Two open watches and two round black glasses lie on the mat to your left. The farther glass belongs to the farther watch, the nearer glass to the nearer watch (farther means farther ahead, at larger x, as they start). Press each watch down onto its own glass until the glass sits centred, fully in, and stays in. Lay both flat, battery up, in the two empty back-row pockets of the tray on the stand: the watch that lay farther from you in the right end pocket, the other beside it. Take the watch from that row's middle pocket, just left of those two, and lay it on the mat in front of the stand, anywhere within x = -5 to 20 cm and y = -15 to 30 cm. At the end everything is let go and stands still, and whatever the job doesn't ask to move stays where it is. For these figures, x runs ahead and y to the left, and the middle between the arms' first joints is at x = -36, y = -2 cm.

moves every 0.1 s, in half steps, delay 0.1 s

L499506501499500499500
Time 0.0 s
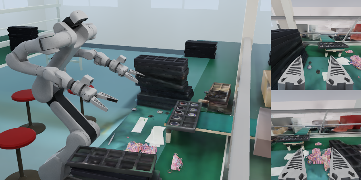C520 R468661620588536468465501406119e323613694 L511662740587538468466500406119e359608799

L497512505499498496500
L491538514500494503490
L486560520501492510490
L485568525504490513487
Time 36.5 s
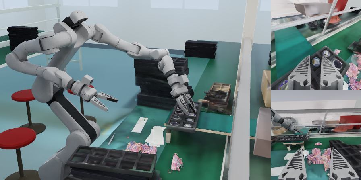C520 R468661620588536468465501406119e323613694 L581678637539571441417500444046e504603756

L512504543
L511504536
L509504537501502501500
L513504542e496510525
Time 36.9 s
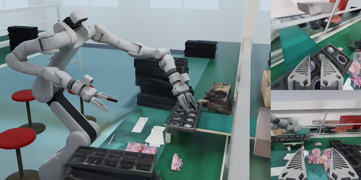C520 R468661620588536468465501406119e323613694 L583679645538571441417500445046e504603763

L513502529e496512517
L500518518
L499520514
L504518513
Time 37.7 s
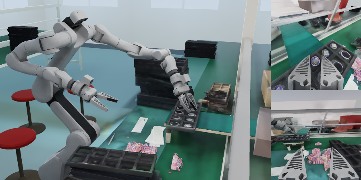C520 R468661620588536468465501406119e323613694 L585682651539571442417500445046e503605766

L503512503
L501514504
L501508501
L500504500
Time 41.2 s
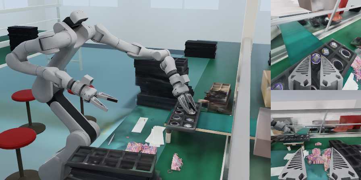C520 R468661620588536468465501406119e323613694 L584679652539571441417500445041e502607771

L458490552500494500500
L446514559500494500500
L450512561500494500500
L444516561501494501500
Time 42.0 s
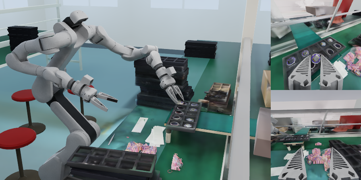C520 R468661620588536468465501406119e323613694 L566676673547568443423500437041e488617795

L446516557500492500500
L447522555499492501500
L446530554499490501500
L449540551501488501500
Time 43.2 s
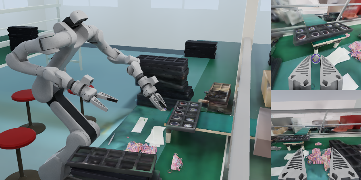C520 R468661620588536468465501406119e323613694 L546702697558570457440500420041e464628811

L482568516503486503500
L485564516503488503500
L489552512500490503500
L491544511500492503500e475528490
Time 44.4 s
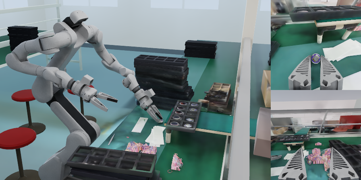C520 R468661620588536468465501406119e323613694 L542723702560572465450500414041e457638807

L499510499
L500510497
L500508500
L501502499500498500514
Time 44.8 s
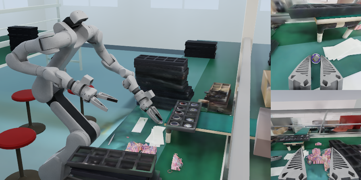C520 R468661620588536468465501406119e323613694 L541725702560572465450500414041e456639806

L501498499500498500512
L500500500500500500508
hold
hold
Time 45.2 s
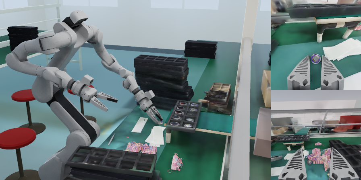C520 R468661620588536468465501406119e323613694 L541725701560572465450500413051e456638807

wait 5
L500486500
L500474500
L487452506
L472436514
L452438524
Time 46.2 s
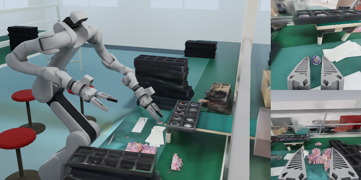C520 R468661620588536468465501406119e323613694 L540715703561571465450500413051e455636810

L439446531
L446466524e457492527
L462484515e463504512
L476498506
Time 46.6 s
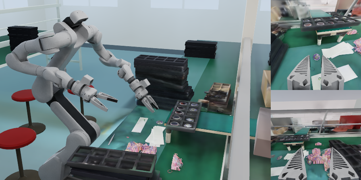C520 R468661620588536468465501406119e323613694 L532706708561571465450500413051e450633815

L490500501
hold
hold
hold
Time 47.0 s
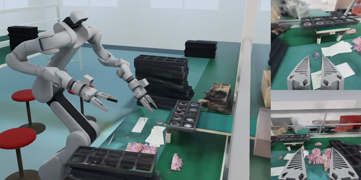C520 R468661620588536468465501406119e323613694 L531706708560572465450500413051e448633816

hold
hold
hold
hold
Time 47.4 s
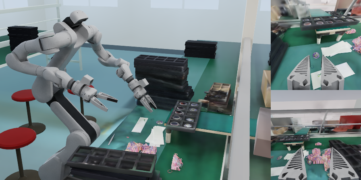C520 R468661620588536468465501406119e323613694 L531706708560572465450500413051e448633816

hold
hold
hold
hold
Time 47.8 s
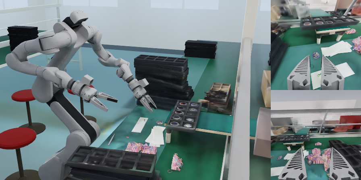C520 R468661620588536468465501406119e323613694 L531706708560572465450500413051e448634816

hold
hold
hold
hold
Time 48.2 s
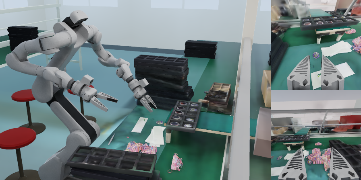C520 R468661620588536468465501406119e323613694 L531706708560572465450500413051e448634816

done
